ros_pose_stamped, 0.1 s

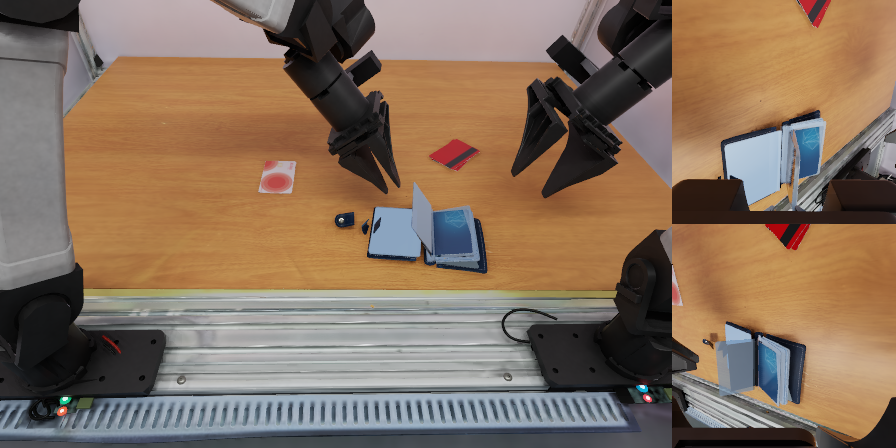R 188 -239 112, 5 52 -85, -10 -84 -53, 55. L 214 -59 85, -15 -64 -76, -11 -75 65, 18. Camera -196 31 425, 70 -3 -71, -3 -100 2
right_pose: {position: {x: 0.1877, y: -0.2392, z: 0.1123}, orientation: {x: -0.960, y: 0.053, z: -0.008, w: 0.273}}
right_gripper: {position: 0.0553}
left_pose: {position: {x: 0.2143, y: -0.0586, z: 0.0848}, orientation: {x: 0.934, y: -0.076, z: -0.051, w: 0.346}}
left_gripper: {position: 0.0176}

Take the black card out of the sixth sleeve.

right_gripper: {position: 0.0567}
left_pose: {position: {x: 0.2203, y: -0.0762, z: 0.0869}, orientation: {x: 0.952, y: -0.072, z: -0.032, w: 0.296}}
left_gripper: {position: 0.0180}
